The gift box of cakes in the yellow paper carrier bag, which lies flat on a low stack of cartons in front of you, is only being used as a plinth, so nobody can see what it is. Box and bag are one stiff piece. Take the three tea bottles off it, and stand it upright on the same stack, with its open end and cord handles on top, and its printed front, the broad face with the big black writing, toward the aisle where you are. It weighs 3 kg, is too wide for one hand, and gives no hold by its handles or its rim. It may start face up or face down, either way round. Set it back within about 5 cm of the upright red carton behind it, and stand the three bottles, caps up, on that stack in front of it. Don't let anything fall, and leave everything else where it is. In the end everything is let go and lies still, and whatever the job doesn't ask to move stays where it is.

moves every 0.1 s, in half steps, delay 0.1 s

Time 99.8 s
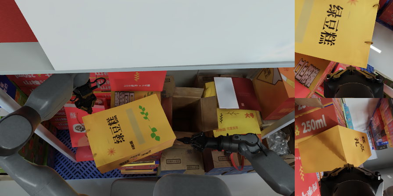C564 R541774332401512512486478404000e656728251 L443773361505598479417492445000e410665297

R503502492 L497498508
R503504492 L495498509
R503502490 L495502507
R503502490 L495500509
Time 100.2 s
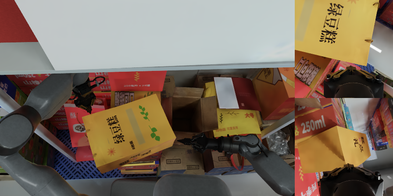C564 R542774330401512512486478403000e656726250 L442773362505598480417493445000e411665298

R505502493 L497500510
R505502493 L497500510
R503502492 L497500508
R503502490 L497500508
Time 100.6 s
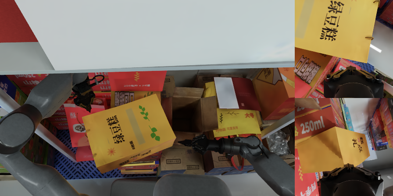C564 R543774329401512512486478404000e657725249 L441773364505598480417492444000e411665299

R503502494 L497500506
hold
hold
hold
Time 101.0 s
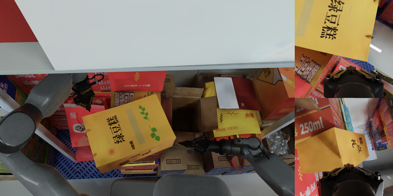C564 R543775328401512512485478404000e657724248 L441773365505598480417493444000e410667299

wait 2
L494518497498484486500e475520490
L477548492496456459500e432558468
L461556492497446455500e421568458
L464536495497470477500e455540473
L496506501501494496500
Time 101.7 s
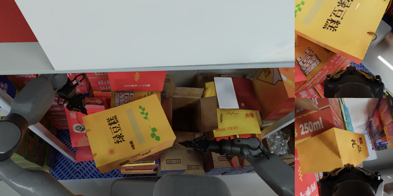C564 R543775328402512512485478404000e657724248 L436781363532593482435508425000e401674294

L505496505
hold
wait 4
L501508496501484482500e477516478
L499524494505456452500e438548438
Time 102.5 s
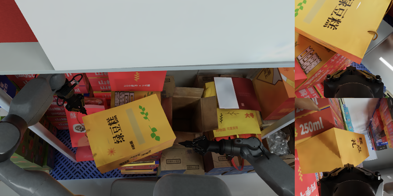C564 R543775328402512512485478404000e657724248 L438781364535592484436511424000e399676292

L481532489504448448500e429560423
L482522487500470474500e460534456
L499504496501494494500
L504498501
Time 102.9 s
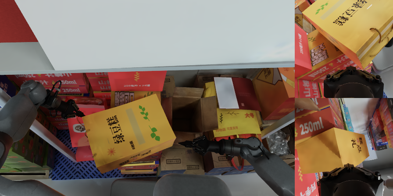C564 R543775328402512512485478404000e657724248 L436785363559581498461526411000e390683283

hold
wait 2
R496502499506496501500e497508510
R486510496520484499500e492522529
R475522492537466493500e485534558
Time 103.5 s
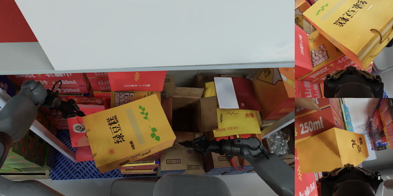C564 R543775328401512510488481403000e656725250 L436785363559581498461526412000e390683283

R467532491550454489500e477534586
R473540494551450485500e471522597
R484544498543454484500e472508591
R493530505530468486500e478500565
